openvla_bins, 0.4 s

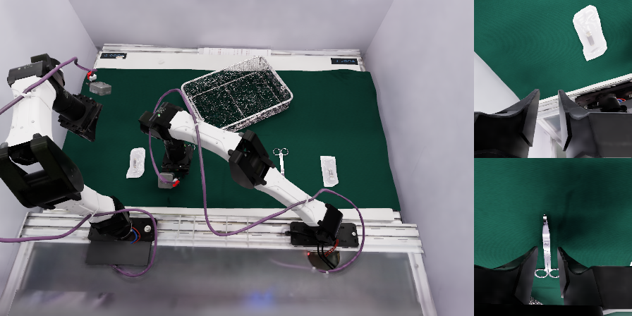R -180 20 934, -1 66 75, -100 -4 2, 28. L -442 -68 828, 8 29 95, 91 37 -19, 28. Camera 869, 0 -45 -89

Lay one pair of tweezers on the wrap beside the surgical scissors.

130 107 85 139 111 138 82 128 128 128 128 128 128 82
